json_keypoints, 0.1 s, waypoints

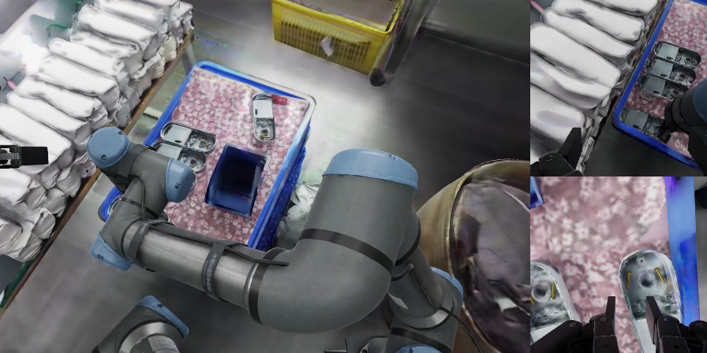R 419 246 84, 0 0 -100, -81 59 0, 28. L 374 367 438, 48 1 -87, 0 -100 -1, 88. Camera 66 -24 979, 42 -3 -91, -5 -100 1
{"right": {"points": [418.3, 245.7, 204.2, 437.9, 231.8, 84.2, 399.1, 260.3, 84.2]}, "left": {"points": [316.3, 366.3, 543.3, 374.2, 313.3, 437.8, 374.6, 420.9, 438.8]}}

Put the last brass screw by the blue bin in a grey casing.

{"right": {"points": [433.8, 199.8, 303.9, 477.7, 168.9, 183.9, 391.0, 232.4, 183.9]}}
